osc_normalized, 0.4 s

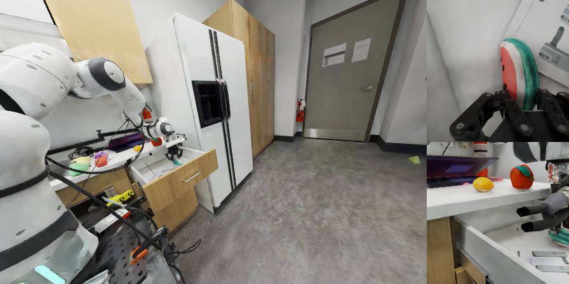R 509 395 60, -4 -12 -99, -99 15 2, 37. Camera 193 -447 452, 62 72 -31, 72 -68 -15

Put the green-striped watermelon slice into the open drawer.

[0.001, 0.001, 0.002, 0.000, 0.000, 0.000, -0.69]
